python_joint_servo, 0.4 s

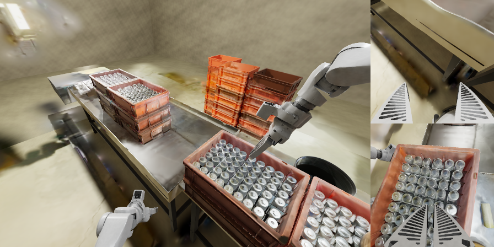R joints 78 -67 -138 -106 65 -48 47, 478 -252 342, 3 36 -93, 84 -51 -18, 13. L joints 67 1 0 -101 0 53 1, 441 242 -47, 50 2 -86, 0 -100 -3, 119. Base. Camera 57 27 799, 81 0 -58, 0 -100 0
right.servo_j([1.360, -1.169, -2.413, -1.848, 1.136, -0.846, 0.812])
right.gripper.move(0.013)
left.servo_j([1.178, 0.019, 0.003, -1.765, 0.001, 0.932, 0.013])
left.gripper.move(0.119)
base.move(0.000, 0.000, 0.000)

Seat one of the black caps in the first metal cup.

right.servo_j([1.207, -1.242, -2.329, -1.982, 1.074, -0.563, 0.719])
right.gripper.move(0.000)
